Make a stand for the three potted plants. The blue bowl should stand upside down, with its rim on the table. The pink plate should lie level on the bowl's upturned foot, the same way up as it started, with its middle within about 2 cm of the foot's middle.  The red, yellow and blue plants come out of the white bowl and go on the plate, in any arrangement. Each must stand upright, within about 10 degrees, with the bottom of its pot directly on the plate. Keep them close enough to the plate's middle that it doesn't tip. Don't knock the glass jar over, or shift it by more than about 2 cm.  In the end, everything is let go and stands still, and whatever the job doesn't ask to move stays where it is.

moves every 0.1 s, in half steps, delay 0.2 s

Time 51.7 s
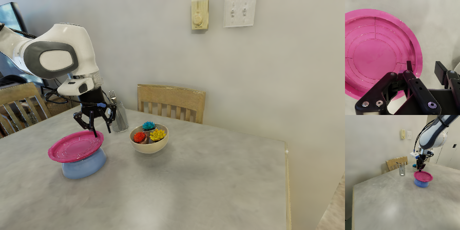C527 R431580382500600502587499549046e372453299

R566480518492526499510
R576494526492530499510
R586500534492534499508
R572504531492530499500
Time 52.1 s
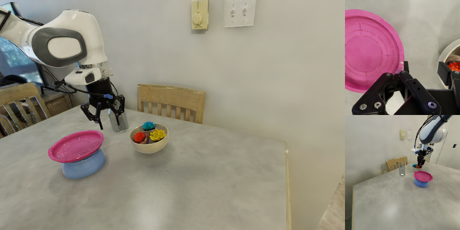C527 R440574383500600503592499540056e375453299

R575504534492530499510
R577504539494530500510
R582502543494532498507
R572502537494528498500
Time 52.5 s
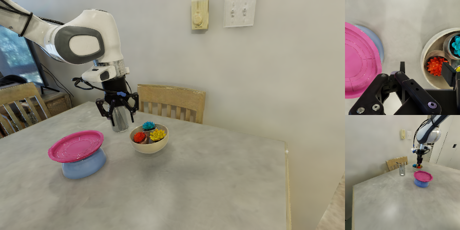C527 R451575387500600502596499527066e380460304

R564504534492526497506
R555504531492524499506
R547502528494522500505
R542502524494520500500
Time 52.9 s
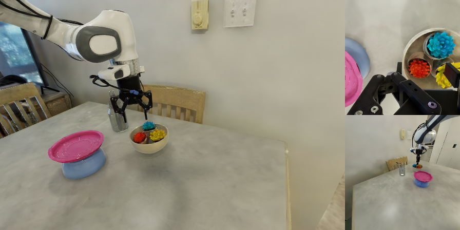C527 R462576392501600501599499516074e385468308

R535500520494516498500
R522498515494512498500
R517498513494512498500
R513496511494512500500
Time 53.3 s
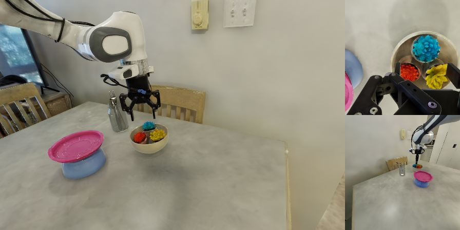C527 R468577394501600501600499509076e389474310

R515496510494512500500
R518496509494512500500
R520498510496512499500
R514498507496510499500
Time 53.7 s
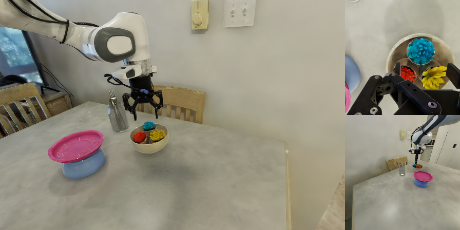C527 R470577396501600500600499506076e391477311

R509498505494510498500
R500496504494508500500
R499494504494506500500
R499492502494506500500
